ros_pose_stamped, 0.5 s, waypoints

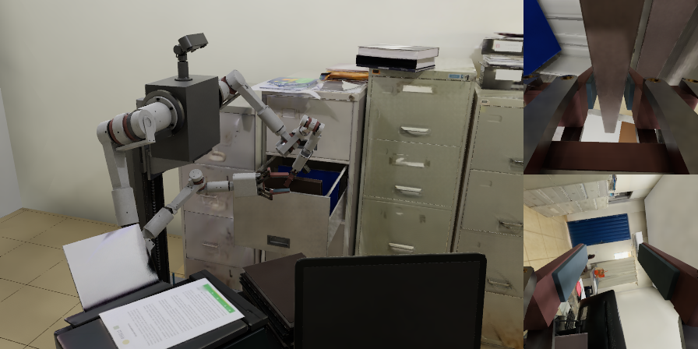R 431 -65 385, 96 28 9, -5 -14 99, 56. L 329 298 244, -47 21 -86, -6 -98 -21, 23. Camera 902 -1615 1007, -32 88 -34, 94 34 0
right_pose: {position: {x: 0.4310, y: -0.0648, z: 0.3846}, orientation: {x: 0.435, y: 0.516, z: 0.616, w: 0.407}}
right_gripper: {position: 0.0564}
left_pose: {position: {x: 0.3285, y: 0.2980, z: 0.2442}, orientation: {x: -0.964, y: 0.004, z: 0.244, w: 0.107}}
left_gripper: {position: 0.0229}

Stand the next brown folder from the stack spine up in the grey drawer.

right_pose: {position: {x: 0.4310, y: -0.0647, z: 0.3846}, orientation: {x: 0.435, y: 0.516, z: 0.616, w: 0.407}}
left_pose: {position: {x: 0.3265, y: 0.3096, z: 0.1437}, orientation: {x: -0.967, y: -0.011, z: 0.242, w: 0.074}}
left_gripper: {position: 0.0000}
